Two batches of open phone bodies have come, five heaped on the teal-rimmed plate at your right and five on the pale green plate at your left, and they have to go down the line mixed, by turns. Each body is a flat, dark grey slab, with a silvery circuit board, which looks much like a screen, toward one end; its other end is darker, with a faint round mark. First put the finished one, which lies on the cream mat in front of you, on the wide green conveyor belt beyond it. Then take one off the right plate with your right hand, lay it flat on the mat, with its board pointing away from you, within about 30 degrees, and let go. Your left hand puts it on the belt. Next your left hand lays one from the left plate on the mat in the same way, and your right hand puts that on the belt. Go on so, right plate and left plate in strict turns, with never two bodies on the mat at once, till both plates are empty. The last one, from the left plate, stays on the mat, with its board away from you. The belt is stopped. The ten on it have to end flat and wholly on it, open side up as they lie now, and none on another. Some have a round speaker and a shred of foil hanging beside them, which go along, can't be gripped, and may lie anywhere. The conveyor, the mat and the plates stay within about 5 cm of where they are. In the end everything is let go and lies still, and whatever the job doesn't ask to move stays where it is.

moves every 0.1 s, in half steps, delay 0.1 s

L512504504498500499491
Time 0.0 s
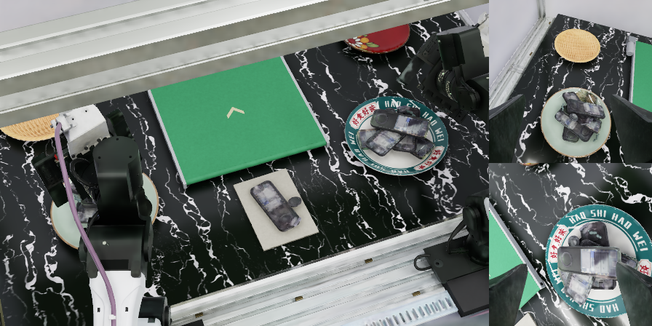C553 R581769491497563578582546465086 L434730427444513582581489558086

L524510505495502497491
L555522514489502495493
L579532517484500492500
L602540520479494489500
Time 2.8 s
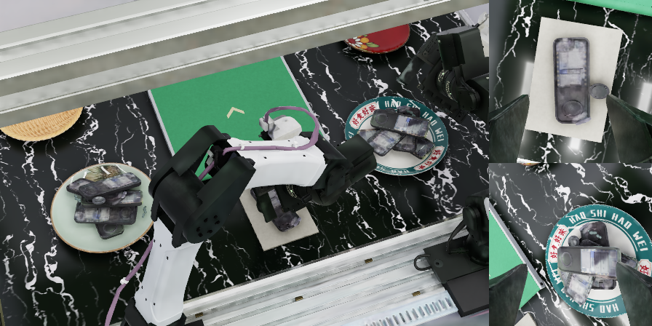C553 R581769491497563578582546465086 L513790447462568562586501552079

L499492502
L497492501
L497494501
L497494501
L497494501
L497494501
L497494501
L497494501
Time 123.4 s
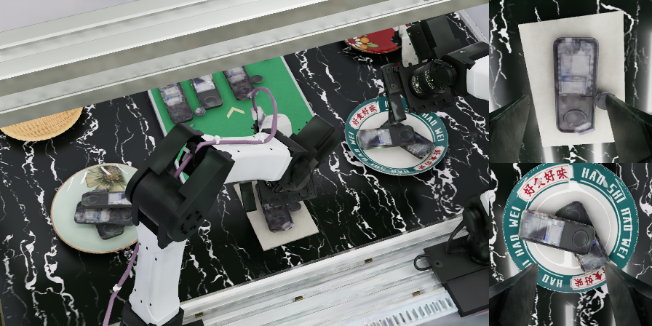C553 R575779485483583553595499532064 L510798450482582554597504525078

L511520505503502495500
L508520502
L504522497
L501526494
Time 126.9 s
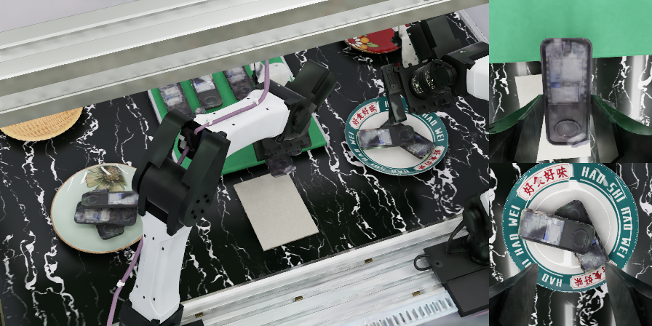C553 R575779485483583553595499532064 L510783474483580557595497531046

L475514608492496507490
L479512590
L482508580
L483510565
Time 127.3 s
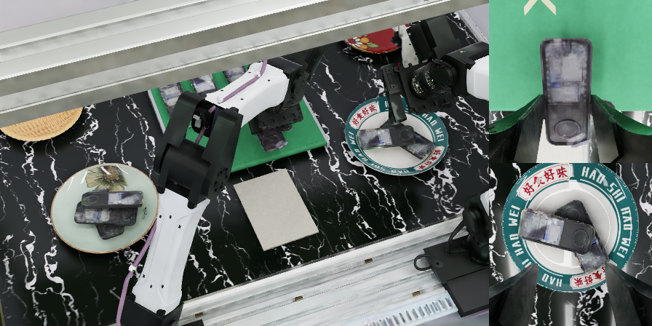C553 R575779485483583553595499532064 L508790489480582553594502533046

L486512555
L487518538
L492518534
L496510531506500496490
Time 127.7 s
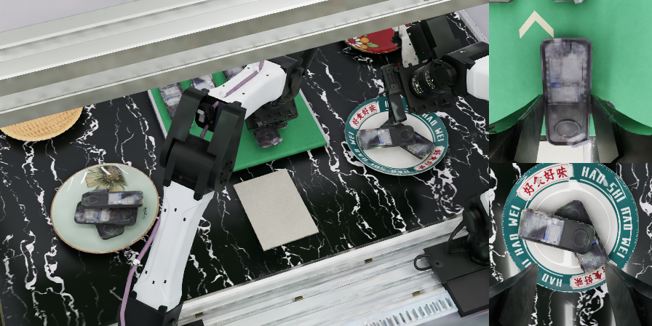C553 R575779485483583553595499532064 L506795492479583551594504533046

L496508530507498495490
L494506526507498495490
L491506522506498496490
L491506518
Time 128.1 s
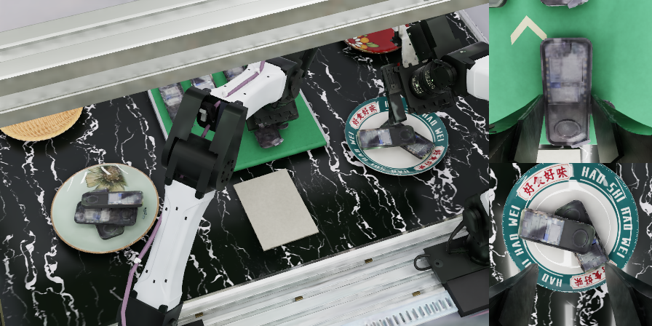C553 R575779485483583553595499532064 L507796494480583553595502532046

L490506515
L488504514
L488502514
L487502512
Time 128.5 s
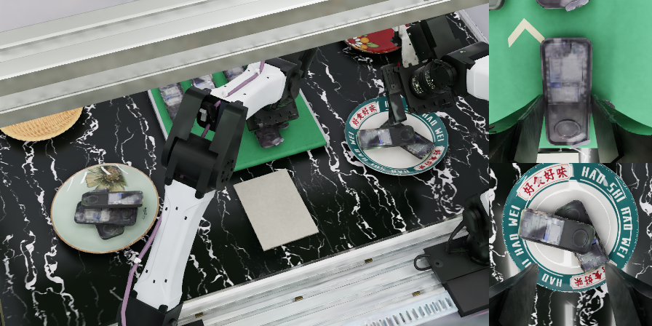C553 R575779485483583553595499532064 L507797494480582553595501532046

L487502512
L489502513
L494502508
L498502504
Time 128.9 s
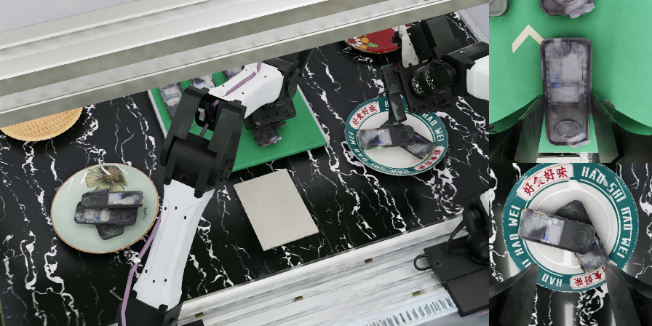C553 R575779485483583553595499532064 L505797496480582554594501534046

hold
L504496500
L504494500
L503496499
L503496499
L503496499
L503496499
L503496499
L502496501
L502496501500500500523
